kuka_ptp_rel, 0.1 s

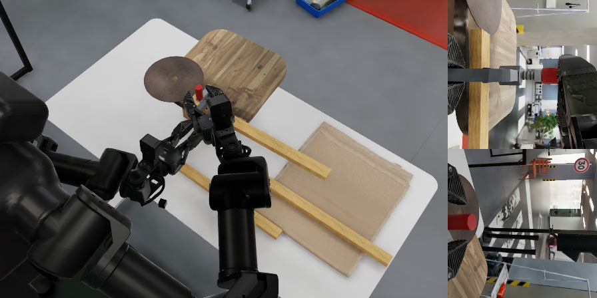R joints -24 -58 33 -118 -54 13 19, 493 -54 328, 50 85 -16, 86 -50 2, 42. L joints -18 9 -67 -97 19 5 72, 476 -58 205, 99 9 -7, 9 -100 0, 14. Camera -68 -611 1270, 41 35 -84, 64 -77 -1

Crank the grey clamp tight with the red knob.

R: GRIP(0.0)
L: GRIP(0.0)
